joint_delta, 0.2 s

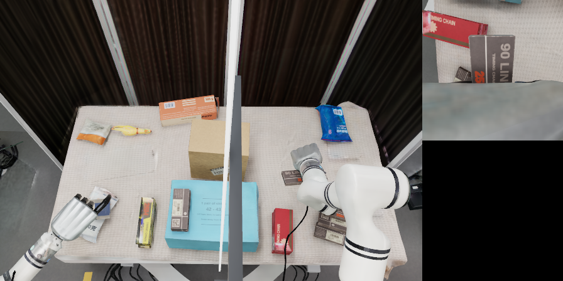R joints 105 -55 -26 -114 20 37 -53, 423 -243 182, -22 2 -98, 97 14 -21, 47, tips -19 87 125, -34 125 144, -31 76 88, -43 78 70, -59 76 60. L joints 9 -88 -57 -47 -15 -95 170, 300 362 207, 56 -34 -76, 43 -66 61, 87, tips 2 72 139, 15 145 149, 19 75 87, 34 77 76, 49 78 63. Camera -33 17 1200, 49 2 -87, 3 -100 -1

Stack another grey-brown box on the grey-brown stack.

R533481521469508536506481t500500500m500500500 L500500500500500500500503t500501500i500499500m500500500
